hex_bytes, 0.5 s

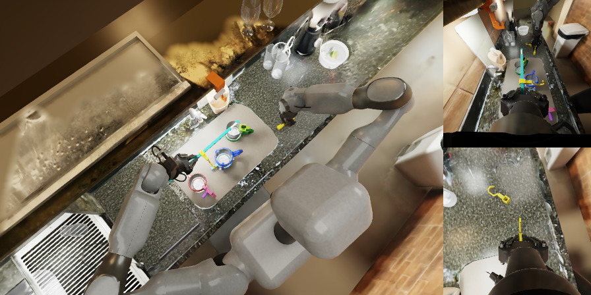R 332 1240 503, 10 99 6, 49 0 -87, 11. L -107 1047 272, 44 76 47, 68 6 -73, 12. Camera 1272, 0 96 29, 100 0 0

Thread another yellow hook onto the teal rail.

8137F37A880B80D805FFF8937F674495480E92CFFF
